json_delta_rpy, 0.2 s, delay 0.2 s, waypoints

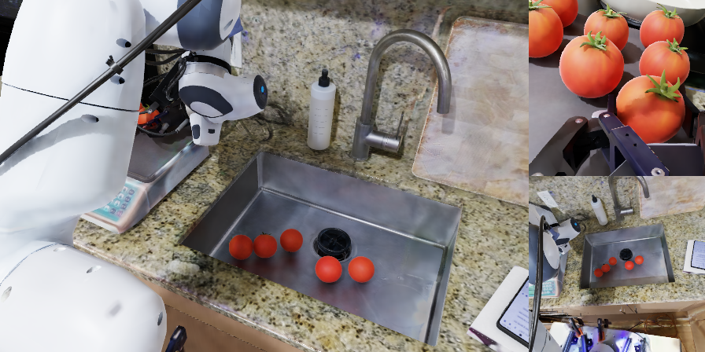R 526 417 264, -12 89 -43, 96 22 19, 57. Camera -92 -307 825, 66 41 -63, 53 -85 0

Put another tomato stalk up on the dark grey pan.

{"arm": {"position": {"x": 15.3, "y": 3.0, "z": -2.1}, "rotation": {"roll": 0.8, "pitch": 0.7, "yaw": -0.8}, "grip": 0.20}}
